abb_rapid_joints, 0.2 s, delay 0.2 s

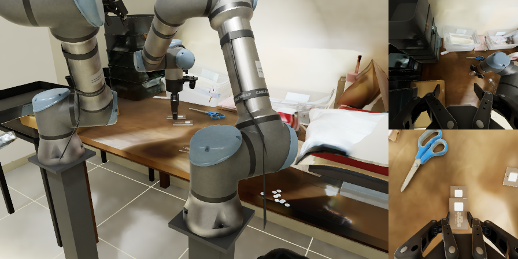R joints -34 -123 -91 -55 90 111, 479 162 40, 0 0 -100, -83 -56 0, 49. L joints -45 -54 -111 -85 70 42, 378 360 419, 47 -1 -88, -3 -100 0, 88. Camera -543 -601 520, 77 50 -40, 54 -84 0
T_ROB_R: MoveAbsJ [-34.2,-123.2,-91.5,-55.1,90.2,111.1], vmax, fine, tool0;
T_ROB_R: g_MoveTo 48.5;
T_ROB_L: MoveAbsJ [-45.4,-54.0,-110.8,-85.3,70.2,42.1], vmax, fine, tool0;
T_ROB_L: g_MoveTo 87.6;

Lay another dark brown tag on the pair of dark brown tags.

T_ROB_R: MoveAbsJ [-34.3,-123.5,-91.6,-55.0,90.2,111.1], vmax, fine, tool0;
T_ROB_R: g_MoveTo 38.6;
